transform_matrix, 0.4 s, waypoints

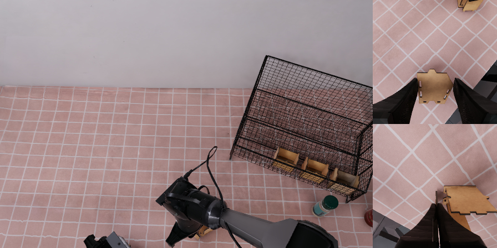R 179 -12 50, -12 -13 -98, 73 -68 0, 2. L 119 160 64, 33 -36 -87, -74 -67 0, 50. Camera 18 8 939, 47 0 -88, 0 -100 1
right matrix: 0.670 0.733 -0.121 0.179 0.722 -0.680 -0.128 -0.012 -0.176 -0.002 -0.984 0.050; gripper: 0.002
left matrix: 0.582 -0.745 0.326 0.119 -0.652 -0.667 -0.359 0.160 0.485 -0.004 -0.874 0.064; gripper: 0.050

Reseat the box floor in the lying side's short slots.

right matrix: 0.671 0.732 -0.121 0.179 0.721 -0.681 -0.127 -0.012 -0.175 -0.002 -0.985 0.048; gripper: 0.017
left matrix: 0.582 -0.745 0.325 0.119 -0.653 -0.667 -0.359 0.160 0.484 -0.003 -0.875 0.064; gripper: 0.040
